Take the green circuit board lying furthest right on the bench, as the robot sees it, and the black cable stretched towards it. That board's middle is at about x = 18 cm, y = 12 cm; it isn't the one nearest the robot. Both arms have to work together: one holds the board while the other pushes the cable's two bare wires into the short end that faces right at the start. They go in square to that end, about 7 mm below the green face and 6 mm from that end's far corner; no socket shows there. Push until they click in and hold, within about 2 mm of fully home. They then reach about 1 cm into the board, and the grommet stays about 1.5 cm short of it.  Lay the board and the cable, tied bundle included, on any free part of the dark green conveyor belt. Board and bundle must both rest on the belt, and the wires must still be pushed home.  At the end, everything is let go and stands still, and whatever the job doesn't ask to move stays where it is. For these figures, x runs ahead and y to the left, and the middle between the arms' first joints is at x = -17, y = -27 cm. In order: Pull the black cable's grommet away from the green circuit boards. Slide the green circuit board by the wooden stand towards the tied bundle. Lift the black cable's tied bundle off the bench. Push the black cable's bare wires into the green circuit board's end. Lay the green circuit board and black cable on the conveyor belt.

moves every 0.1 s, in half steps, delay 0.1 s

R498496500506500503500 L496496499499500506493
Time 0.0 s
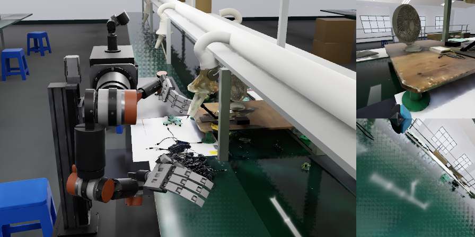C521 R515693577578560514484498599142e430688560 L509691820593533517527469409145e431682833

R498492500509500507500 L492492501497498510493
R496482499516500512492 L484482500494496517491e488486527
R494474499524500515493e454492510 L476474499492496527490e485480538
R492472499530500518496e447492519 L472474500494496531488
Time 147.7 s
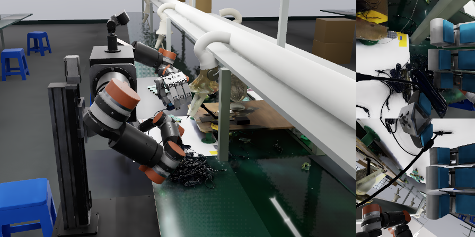C521 R461698702562509578579499438000e493668589 L495658699524597496563482425005e477641823

hold
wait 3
R500500500500500500514
R500500500500500500507
R500500500502500500512
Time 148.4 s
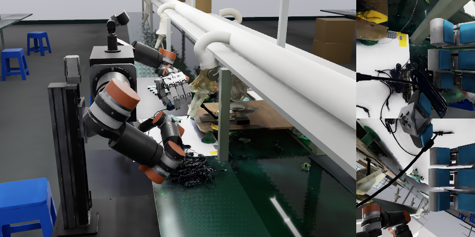C521 R461698702562509578579499438007e493668589 L495658699524597496563482425005e477641823

R500500500502500500510
R500500500500500502515
R500500502500500502510
R502502502502500500506
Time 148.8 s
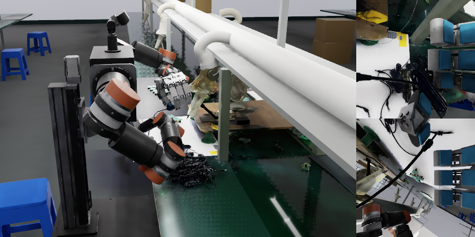C521 R461698702561509578579500438022e493668589 L495658699524597496563482425005e477641823

R502504502
R502504502e508492501
R500502502500500500495e510490503
R502502502500500500495
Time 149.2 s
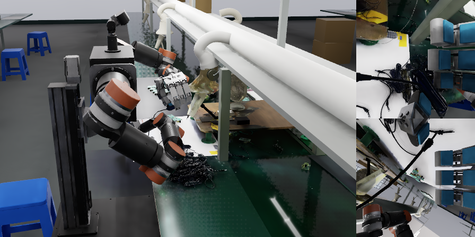C521 R461699703561509578579501438024e493668589 L495658699524597496563482425005e477641823

R502502502500500500489
R500500500500500500492
hold
hold
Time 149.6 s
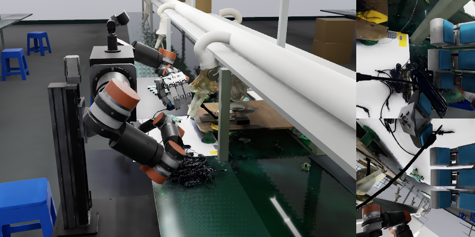C521 R462699703561508578579500438009e494668589 L495658699524597496563482425005e477641823

hold
hold
R500500500500500500496
hold
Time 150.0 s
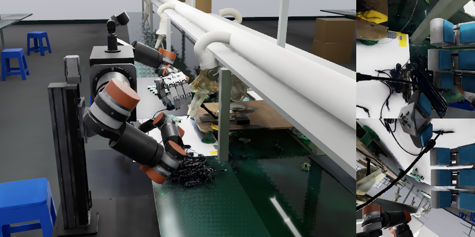C521 R462699703561508578579500438010e494668589 L495658699524597496563482425005e477641823

hold
R500500500500500500505
hold
hold
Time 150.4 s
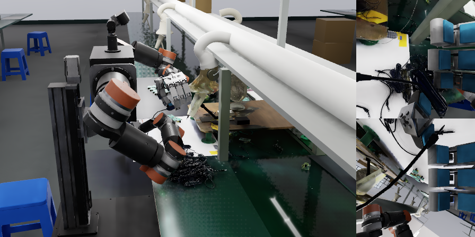C521 R462699703561508578579500438002e494668589 L495658699524597496563482425005e477641823

R500500500500500500496
hold
hold
hold
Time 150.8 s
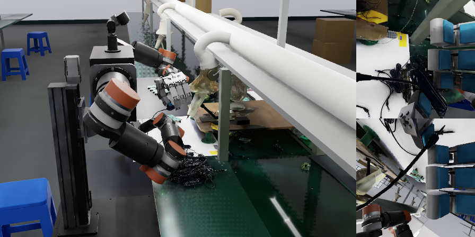C521 R462699703561508578579500438000e494668589 L495658699524597496563482425005e477641823

hold
hold
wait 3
R500500500500500500514
R500500500500500500508
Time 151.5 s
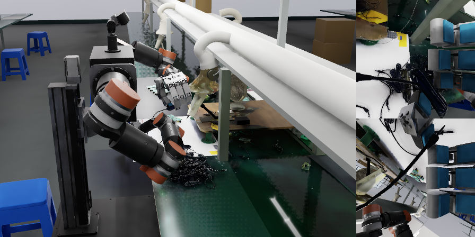C521 R462699703561508578579500438002e494668589 L495658699524597496563482425005e477641823

R500500500498500500514
R500500500498500500509
R500500500500500500515
R498500500500500500511
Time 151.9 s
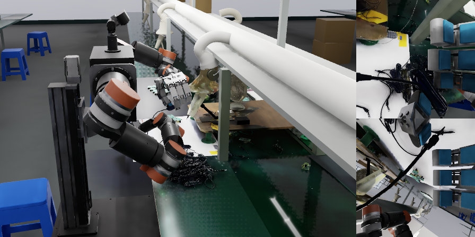C521 R462699703561509578579500438018e494667589 L495658699524597496563482425005e477641823

R498498498500500500512
R498498498500500500508
R500498498500500500506
hold
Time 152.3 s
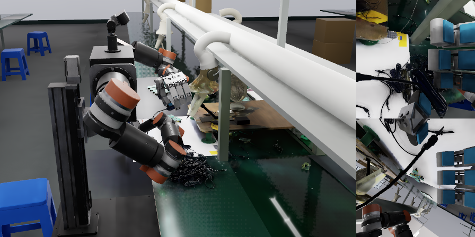C521 R461699703561509578579500438032e494667589 L495658699524597496563482425005e477641823

hold
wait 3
R498500498
R497498495
R499498496
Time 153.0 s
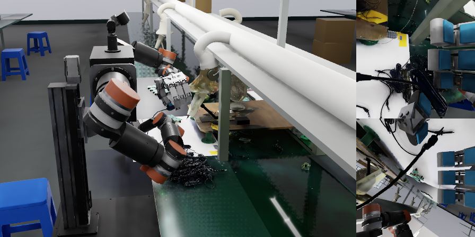C521 R461698702561509578579500438033e494667589 L495658699524597496563482425005e477641823

R499498496
R499498496
R499498496
R497500495
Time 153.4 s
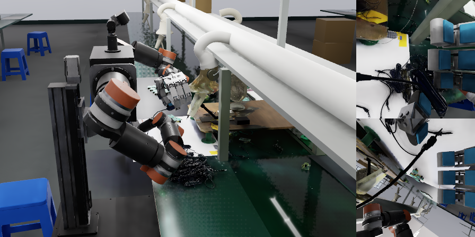C521 R461698701561509578579500438033e494667588 L495658699524597496563482425005e477641823

R497500495
R499498496
R499498496
R499498496
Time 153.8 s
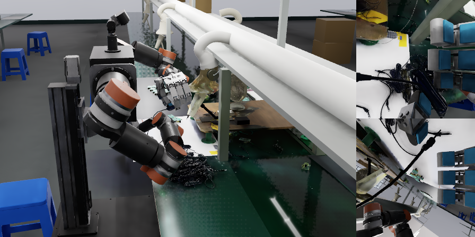C521 R460698701561509578579500438033e494667588 L495658699524597496563482425005e477641823

R499500496
R499500496
R497498495e508492499
R496498497e508492501
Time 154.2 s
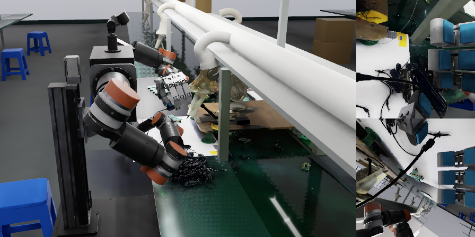C521 R460697700561509578579500438033e495667587 L495658699524597496563482425005e477641823

hold
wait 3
R500500500
R502502500
R502502500498500502500
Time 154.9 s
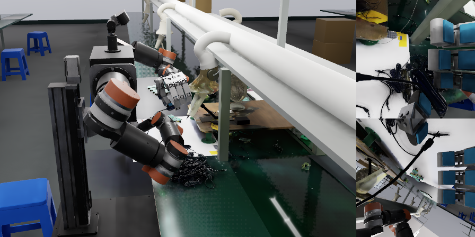C521 R460697699561509578579500438033e495666587 L495658699524597496563482425005e477641823

R502502500
R502502500500500500489
R502502500500500500489
R502502500500500500490
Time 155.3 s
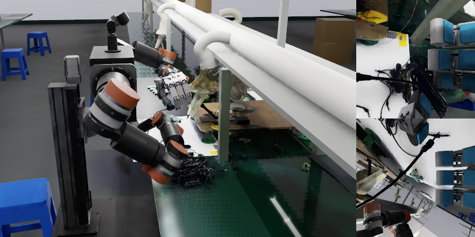C521 R460698700561509578579500438023e495666587 L495658699524597496563482425005e477641823

R500502500500500500493
hold
hold
hold
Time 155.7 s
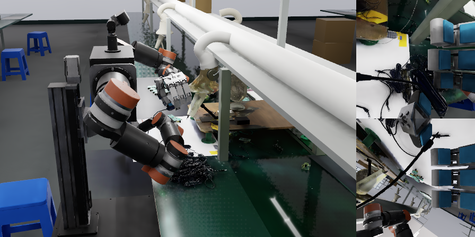C521 R460698700561509578579500438012e495666587 L495658699524597496563482425005e477641823

hold
hold
R500500500500500500494
R500500500500500500494
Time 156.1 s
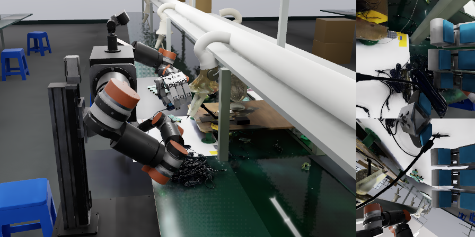C521 R460698700561509578579500438009e495666587 L495658699524597496563482425005e477641823

hold
R500500500500500500505
hold
hold
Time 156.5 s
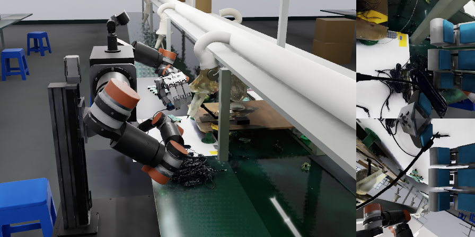C521 R460698700561509578579500438005e495666587 L495658699524597496563482425005e477641823

hold
R500500500500500500496
hold
hold
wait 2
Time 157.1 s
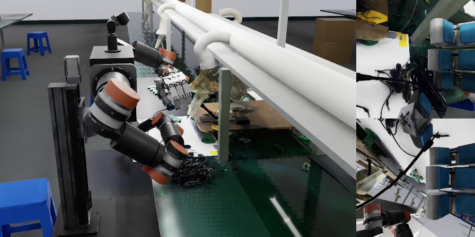C521 R460698700561509578579500438000e495666587 L495658699524597496563482425005e477641823

hold
hold
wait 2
L495506509
L489514519500502500500
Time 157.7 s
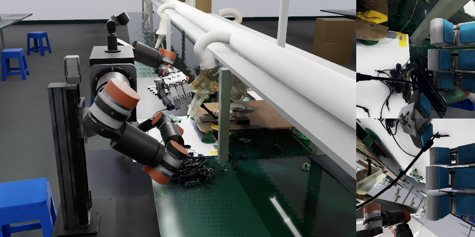C521 R460698700561509578579500438000e495666587 L495659699524597496563482425005e476642823

L492512515e481534509
L490512515500502502500
L489514519500504502500
L489516521
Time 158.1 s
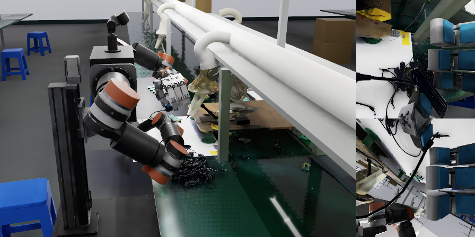C521 R460698700561509578579500438000e495666587 L493661703524597496561482423005e473647826

L489514521500502502500
L489514521500504502500
R500500502 L489516521
L492510513
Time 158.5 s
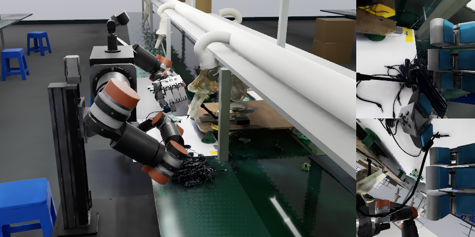C521 R460698700561509578579500438000e495666587 L490664707523597495560482422005e468652828

L492510513500502502500
R502500502 L490514517500504500500
L489518519502504502500e485504518
L489518521e485500520
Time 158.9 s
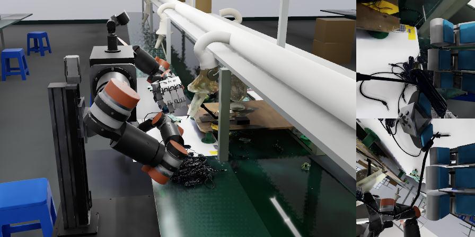C521 R460698700561509578579500438000e495666587 L488667711522597495558483420005e465655831

R500500502 L487516520500502502500
R501500504 L487516520
R501502504 L489516519500502502500
L490518517502504502500
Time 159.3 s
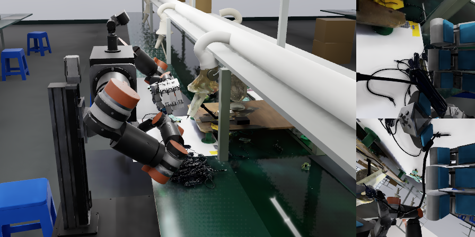C521 R460698700561509578579500438000e495666587 L486670714521598495557483420005e461657834

R499500504 L490518517
R501500504 L490518517
R501502504 L488520516
R501502504 L487520518502502502500
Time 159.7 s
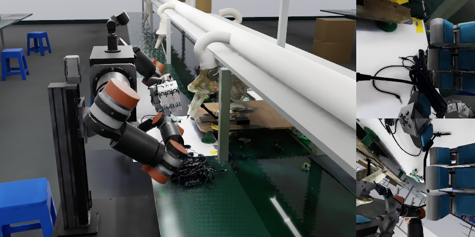C521 R461698701561509578579500438000e495666588 L484674719520598495556484419005e456659837

R499502504 L487520518e486498516
R499502504 L490518517
R499500504 L488520516500502502500
R501500504 L488520516
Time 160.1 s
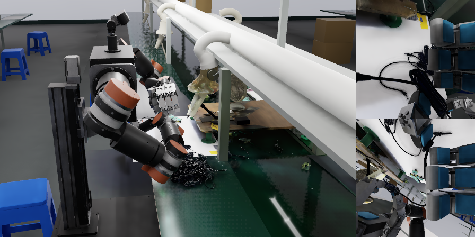C521 R461698702561509578579500438000e495666589 L481679722520598496555485418005e452660840

R501502504 L488520516502502502500
R501502504 L488520514e486500512
L490520515
R499500504 L488520516502502502500
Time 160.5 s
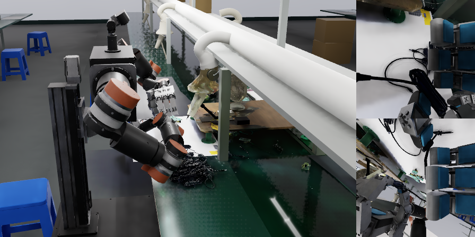C521 R461699702561509578579500438000e495666589 L479682725519598496554486417005e449662842

R499500504 L490520517
R501502504 L490520517
R501502504 L488520514
R499502504 L488520514500502502500
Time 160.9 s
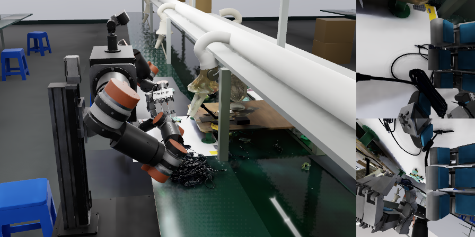C521 R461699703561509578579500438000e495666590 L476687729518598496553487416005e444663844

R499502504 L488520516
R501500504 L488520516502502502500e486494512
R501500504 L486520514e490494513
R501502504 L488520514
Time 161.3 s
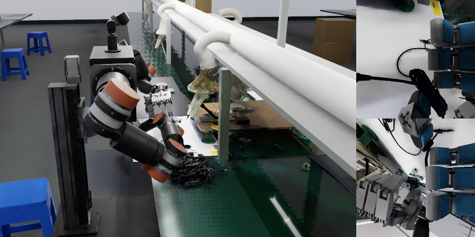C521 R461699704561509578579500438000e494666590 L474691732517598496552488416005e441663846

R499502504 L486520512
R499500504 L484522510502502502500
R501500504 L485522508
L485522508
